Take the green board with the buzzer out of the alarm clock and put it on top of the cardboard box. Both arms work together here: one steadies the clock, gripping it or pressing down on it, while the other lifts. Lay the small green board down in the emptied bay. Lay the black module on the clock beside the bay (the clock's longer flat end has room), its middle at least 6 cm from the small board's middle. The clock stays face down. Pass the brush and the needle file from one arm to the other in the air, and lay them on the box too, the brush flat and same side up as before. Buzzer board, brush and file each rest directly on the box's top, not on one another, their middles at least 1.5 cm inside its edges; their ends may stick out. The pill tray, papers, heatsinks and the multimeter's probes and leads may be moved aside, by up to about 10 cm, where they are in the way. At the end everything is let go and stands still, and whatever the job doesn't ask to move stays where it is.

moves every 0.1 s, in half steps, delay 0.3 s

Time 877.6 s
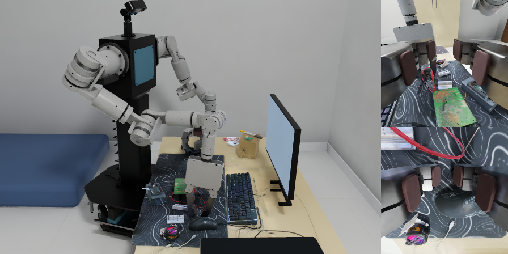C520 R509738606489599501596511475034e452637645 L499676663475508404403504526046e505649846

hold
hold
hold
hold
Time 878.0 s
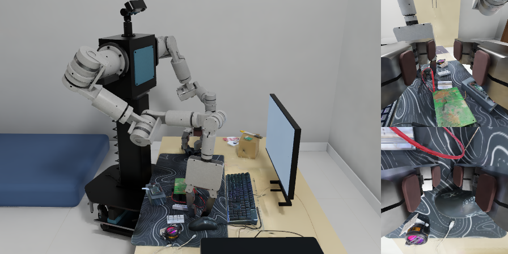C520 R509738606489599501596511475034e452637645 L499676663475508404403504526045e505649846

hold
hold
hold
hold
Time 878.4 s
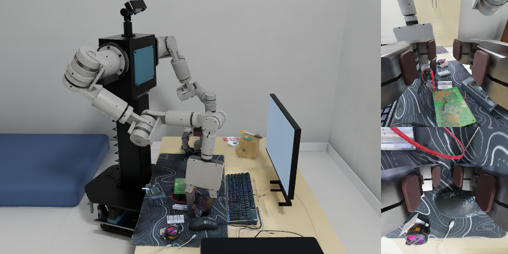C520 R509738606489599501596511475034e452637645 L499676663475508404403504526045e505649846

hold
hold
hold
hold
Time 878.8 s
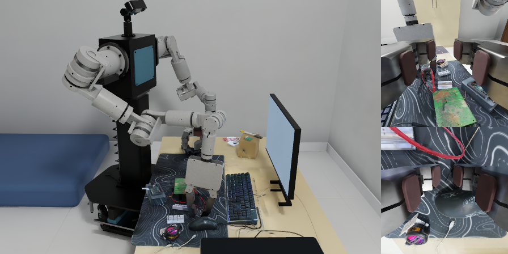C520 R509738606489599501596511475034e452637645 L499676663475508404403504526045e505649846

hold
hold
hold
hold
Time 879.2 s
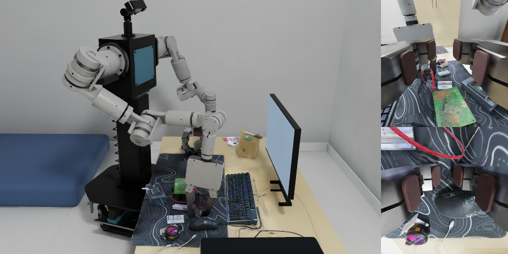C520 R509738606489599501596511475034e452637645 L499676663475508404403504526045e505649846

hold
hold
hold
hold
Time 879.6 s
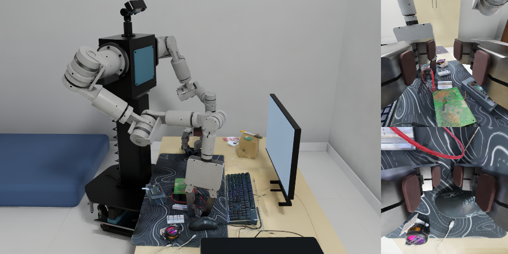C520 R509738606489599501596511475034e452637645 L499676663475508404403504526046e505649846

hold
hold
hold
hold
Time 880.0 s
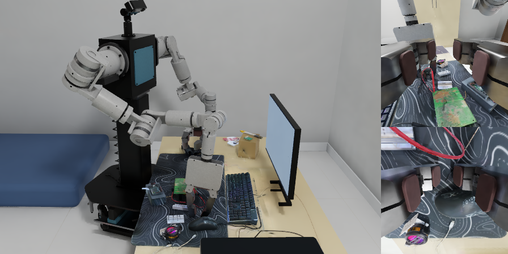C520 R509738606489599501596511475034e452637645 L499676663475508404403504526045e505649846

hold
hold
hold
hold
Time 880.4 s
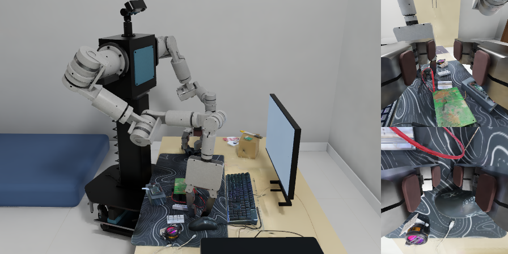C520 R509738606489599501596511475034e452637645 L499676663475508404403504526046e505649846

hold
hold
hold
hold
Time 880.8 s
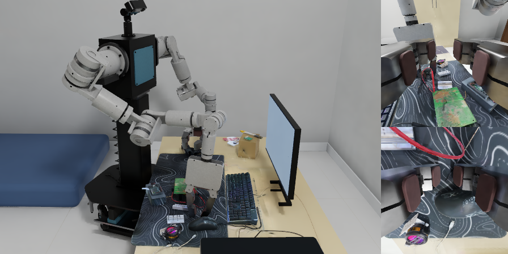C520 R509738606489599501596511475034e452637645 L499676663475508404403504526045e505649846

hold
hold
hold
hold
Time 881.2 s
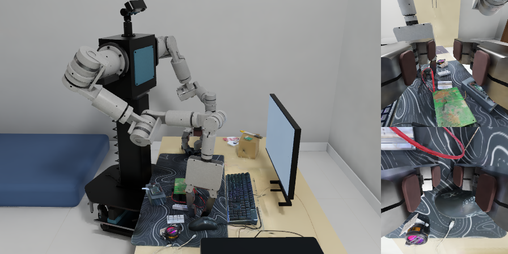C520 R509738606489599501596511475034e452637645 L499676663475508404403504526046e505649846

hold
hold
hold
hold
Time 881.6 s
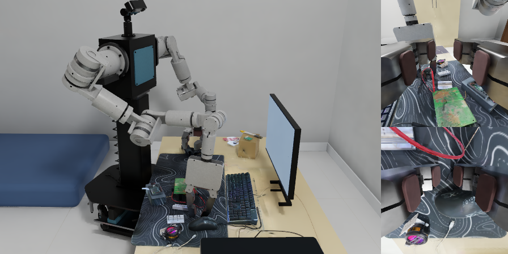C520 R509738606489599501596511475034e452637645 L499676663475508404403504526045e505649846

hold
hold
hold
hold
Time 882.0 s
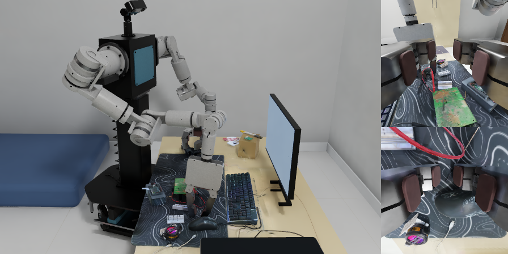C520 R509738606489599501596511475034e452637645 L499676663475508404403504526045e505649846

hold
hold
hold
hold
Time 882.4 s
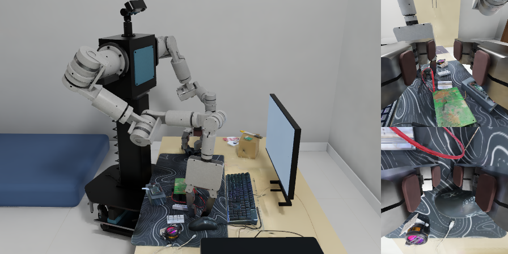C520 R509738606489599501596511475034e452637645 L499676663475508404403504526045e505649846

hold
hold
hold
hold
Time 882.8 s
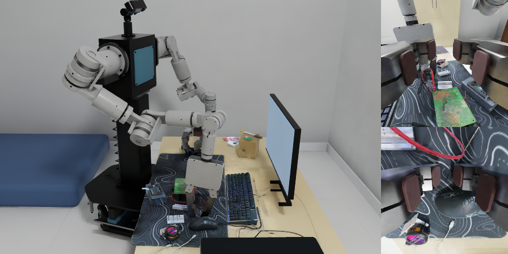C520 R509738606489599501596511475034e452637645 L499676663475508404403504526045e505649846

hold
hold
hold
hold
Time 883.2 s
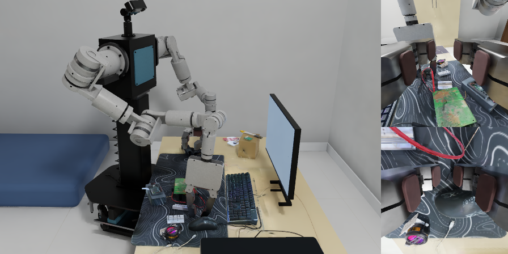C520 R509738606489599501596511475034e452637645 L499676663475508404403504526046e505649846

hold
hold
hold
hold
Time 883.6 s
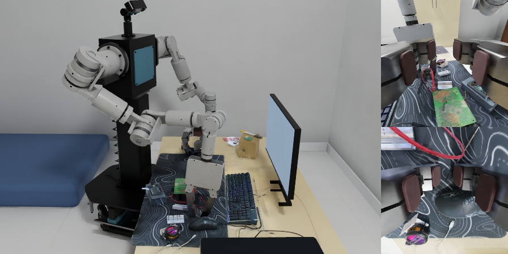C520 R509738606489599501596511475034e452637645 L499676663475508404403504526045e505649846

hold
hold
hold
hold
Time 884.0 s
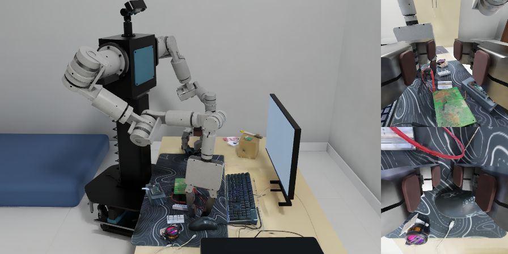C520 R509738606489599501596511475034e452637645 L499676663475508404403504526046e505649846

hold
hold
hold
hold
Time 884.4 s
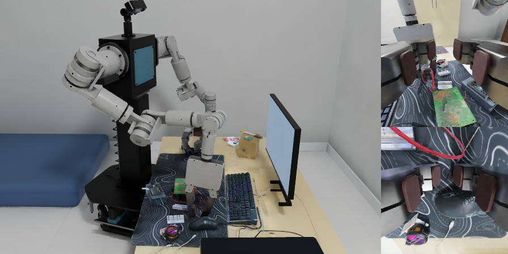C520 R509738606489599501596511475034e452637645 L499676663475508404403504526045e505649846

hold
hold
hold
hold
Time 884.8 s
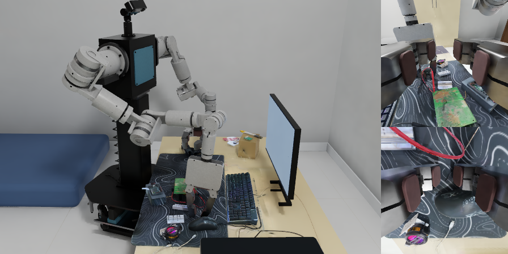C520 R509738606489599501596511475034e452637645 L499676663475508404403504526046e505649846

hold
hold
hold
hold
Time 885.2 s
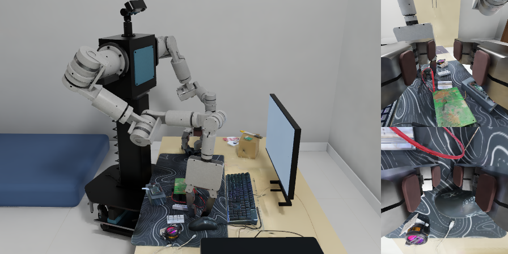C520 R509738606489599501596511475034e452637645 L499676663475508404403504526045e505649846

hold
hold
hold
hold
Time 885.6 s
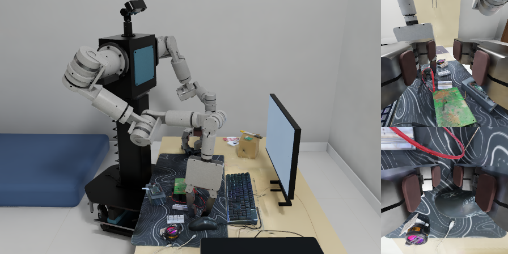C520 R509738606489599501596511475034e452637645 L499676663475508404403504526046e505649846

hold
hold
hold
hold
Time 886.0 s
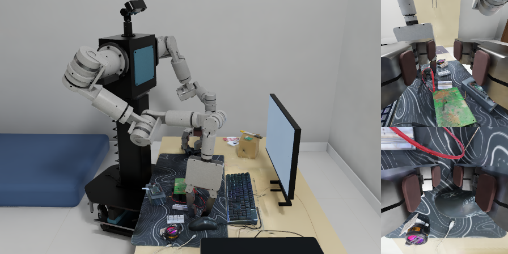C520 R509738606489599501596511475034e452637645 L499676663475508404403504526045e505649846

hold
hold
hold
hold
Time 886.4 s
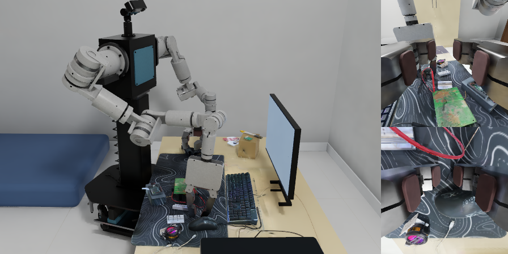C520 R509738606489599501596511475034e452637645 L499676663475508404403504526045e505649846

hold
hold
hold
hold
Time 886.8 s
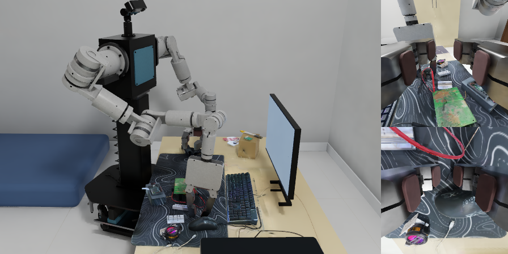C520 R509738606489599501596511475034e452637645 L499676663475508404403504526046e505649846

hold
hold
hold
hold
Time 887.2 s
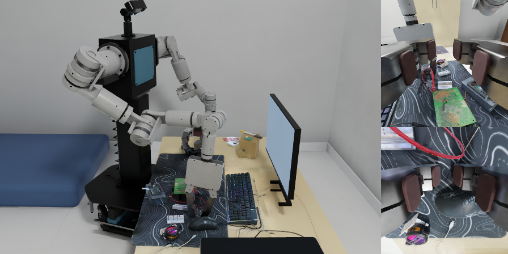C520 R509738606489599501596511475034e452637645 L499676663475508404403504526045e505649846

hold
hold
R496500501500504500500
R492500503
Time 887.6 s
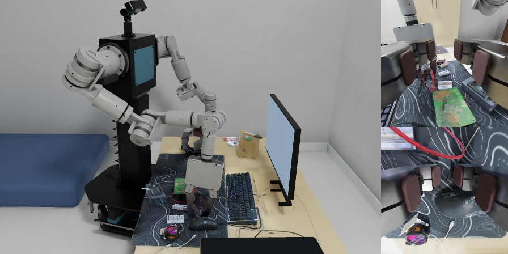C520 R509738606489599501596511475034e452637645 L499676663475508404403504526046e505649846

R492502503500504500500
R492502503500504500500
R492500503500504500500
R491500505500504500500
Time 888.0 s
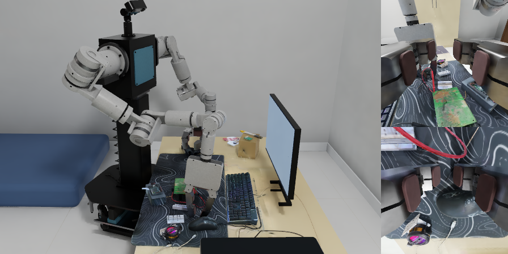C520 R508738606489599501596511473034e451637645 L499676663475508404403504526045e505649846

R493500505
R492502503500504500500e492510494
R492500503e491512493
R491500499500504500500
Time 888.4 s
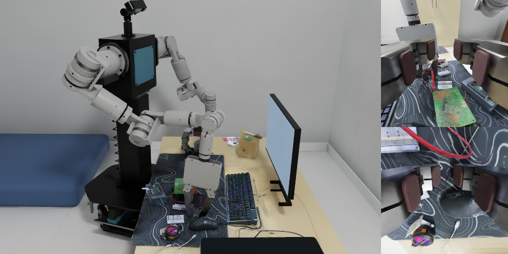C520 R507738607489599501595511470034e450638646 L499676663475508404403504526046e505649846

R492500501
R492502503500504500500
R492500503
R492500503500504500500
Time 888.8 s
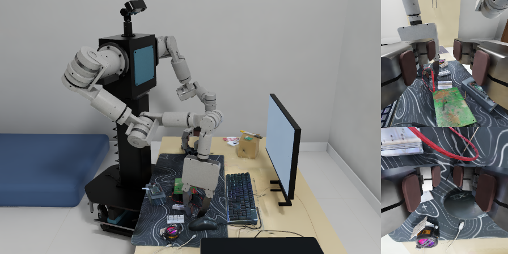C520 R505738608489599502594511468034e448639646 L499676663475508404403504526045e505649846

R492500503
R493502505500504500500
R492502503
R491500503500504500500
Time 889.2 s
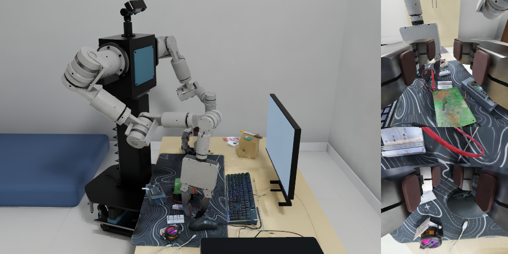C520 R504738608489599502593511465034e447640647 L499676663475508404403504526046e505649846

R492500503
R492500503500504500500
R494500502
hold
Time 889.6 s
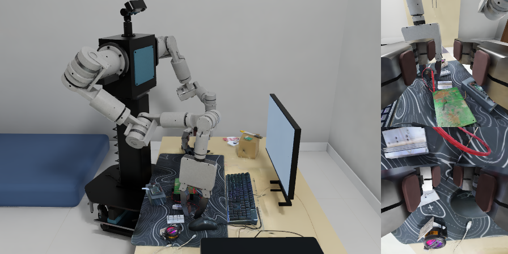C520 R502738608490599502592510463034e446641648 L499676663475508404403504526045e505649846

hold
hold
hold
hold
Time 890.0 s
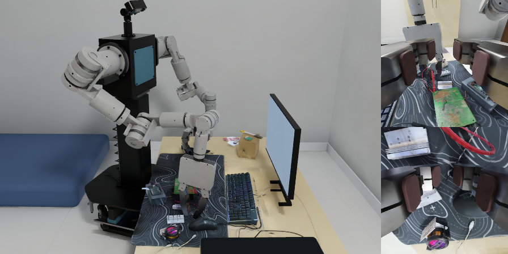C520 R501738609490599502592510462034e446641648 L499676663475508404403504526046e505649846

hold
hold
hold
hold
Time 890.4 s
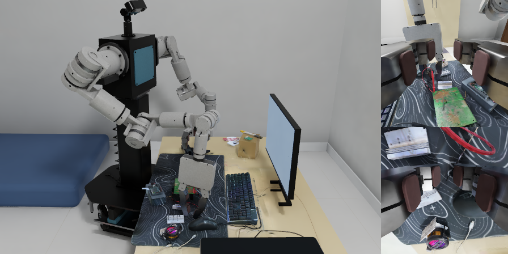C520 R501738609490599502592510462034e446641648 L499676663475508404403504526045e505649846

hold
hold
hold
hold
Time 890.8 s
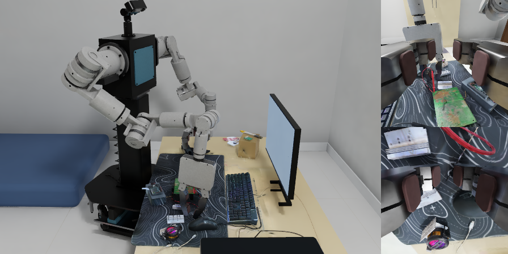C520 R501738609490599502592510462034e446641648 L499676663475508404403504526045e505649846

hold
hold
hold
hold
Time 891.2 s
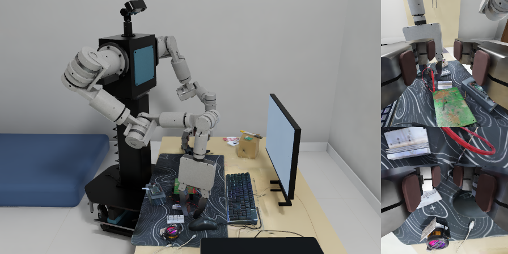C520 R501738609490599502592510462034e446641648 L499676663475508404403504526045e505649846

hold
hold
hold
hold
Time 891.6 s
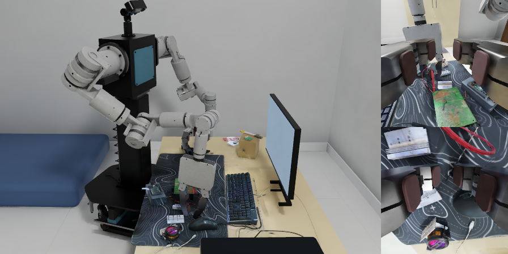C520 R501738609490599502592510462034e446641648 L499676663475508404403504526045e505649846

hold
hold
hold
hold
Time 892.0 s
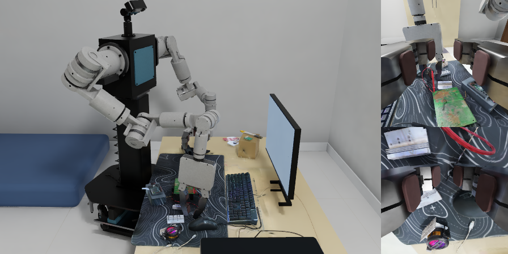C520 R501738609490599502592510462034e446641648 L499676663475508404403504526046e505649846

hold
hold
hold
hold
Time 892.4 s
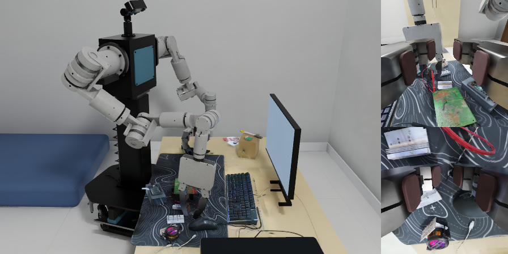C520 R501738609490599502592510462034e446641648 L499676663475508404403504526045e505649846

hold
hold
hold
hold
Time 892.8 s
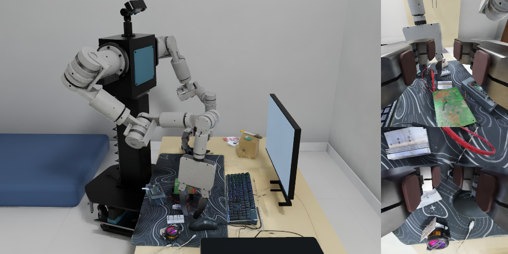C520 R501738609490599502592510462034e446641648 L499676663475508404403504526046e505649846

hold
hold
hold
hold
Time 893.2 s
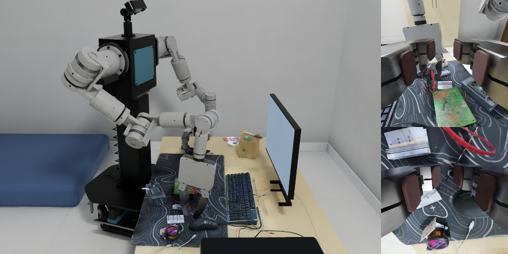C520 R501738609490599502592510462034e446641648 L499676663475508404403504526045e505649846

hold
hold
hold
hold
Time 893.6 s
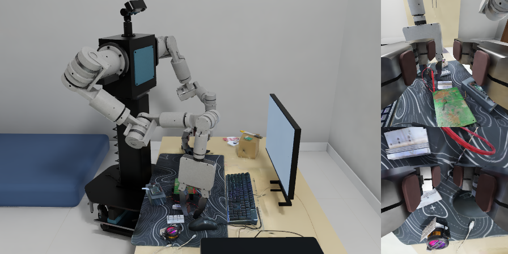C520 R501738609490599502592510462034e446641648 L499676663475508404403504526046e505649846

hold
hold
hold
hold
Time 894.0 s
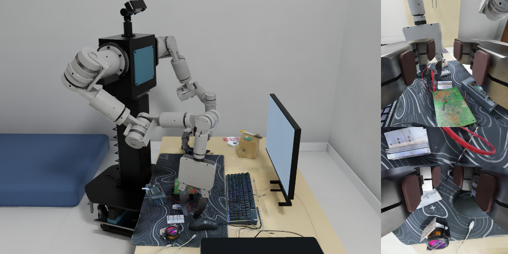C520 R501738609490599502592510462034e446641648 L499676663475508404403504526045e505649846

hold
hold
hold
hold
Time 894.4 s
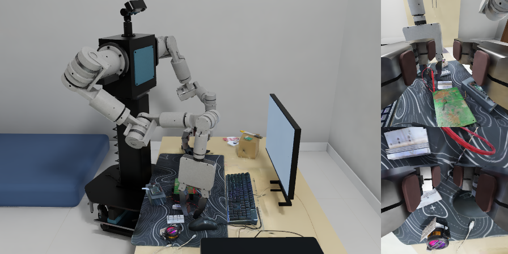C520 R501738609490599502592510462034e446641648 L499676663475508404403504526045e505649846

hold
hold
hold
hold
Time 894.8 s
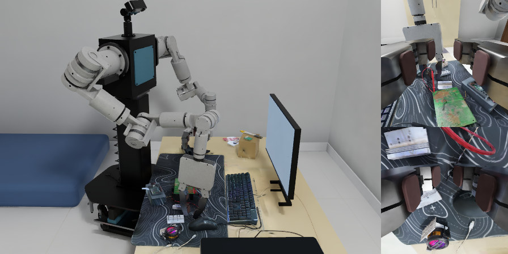C520 R501738609490599502592510462034e446641648 L499676663475508404403504526045e505649846

hold
hold
hold
hold
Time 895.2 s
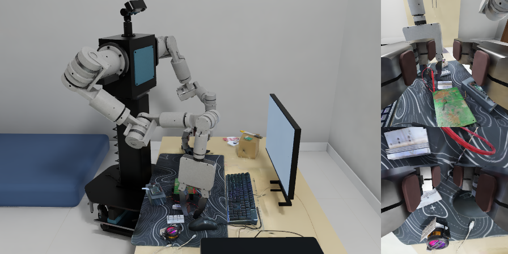C520 R501738609490599502592510462034e446641648 L499676663475508404403504526045e505649846

hold
hold
hold
hold
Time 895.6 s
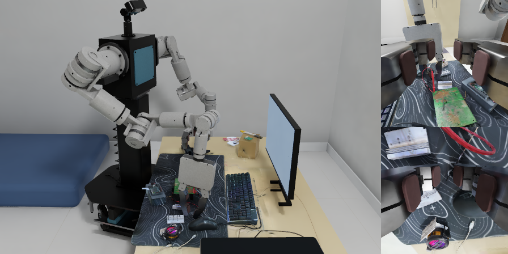C520 R501738609490599502592510462034e446641648 L499676663475508404403504526046e505649846

R500500500500504500500
R500500500500510500500
R500500500500512500500
R500500500500512500500
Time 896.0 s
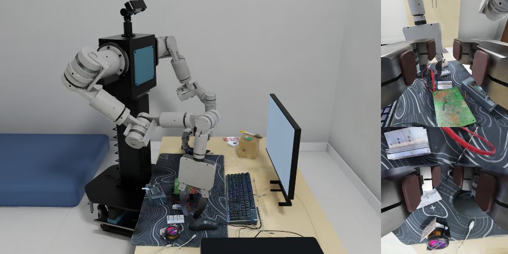C520 R501738609490599502591510461034e446641648 L499676663475508404403504526045e505649846

R500500500500512500500
R502500499500512500500
R502500499500510500500e500504489
R499500498500510500500e498506488
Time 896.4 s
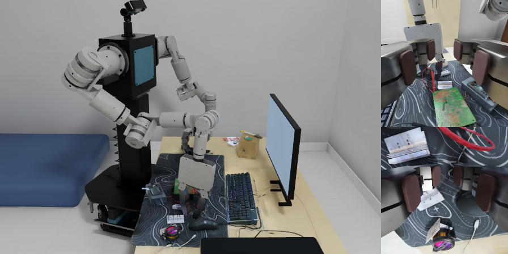C520 R501738609490599503588511454034e446641648 L499676663475508404403504526046e505649846

R499500496500512500500
R499500498500512500500
R499500498500512500500
R499500498500512500500
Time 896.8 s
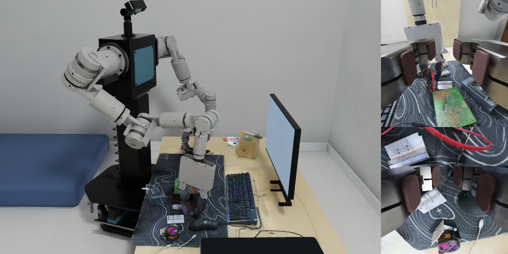C520 R501738609490599504584511447034e446641648 L499676663475508404403504526045e505649846

R500500500500512500500
R500500500500512500500
R500500500500512500500
R500500500500512500500
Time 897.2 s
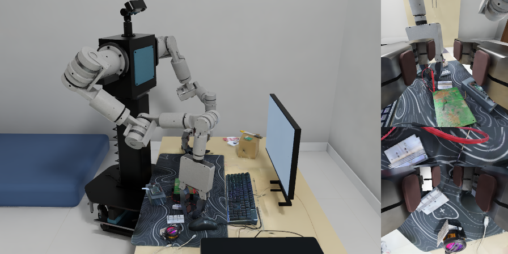C520 R501738609490599505579511440034e446641647 L499676663475508404403504526046e505649846

R499500498500512500500
R499500498500512500500
R500500500500512500500
R500500500500512500500
